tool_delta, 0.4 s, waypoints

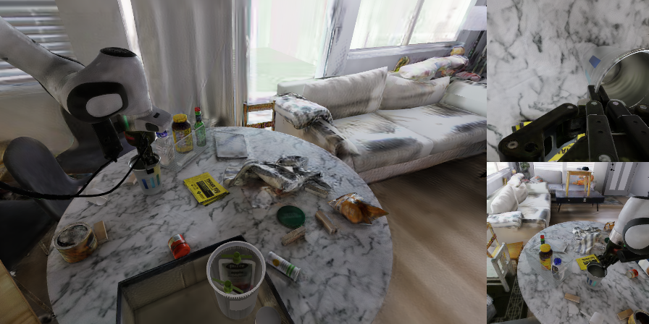R -285 438 580, -8 99 11, -56 -14 82, 4. Camera 576, 0 58 82, 100 0 0

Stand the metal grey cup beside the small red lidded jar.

R531373477501500501496
